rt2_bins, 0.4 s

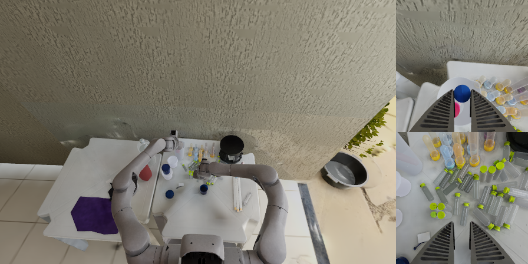R 545 38 84, 31 14 -94, -9 -98 -17, 31. L 759 194 178, 58 -6 -81, -1 -100 7, 31. Camera -72 -3 1317, 64 4 -76, 4 -100 -2

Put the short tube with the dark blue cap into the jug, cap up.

0 128 128 128 128 128 128 185 129 128 122 128 128 128 199
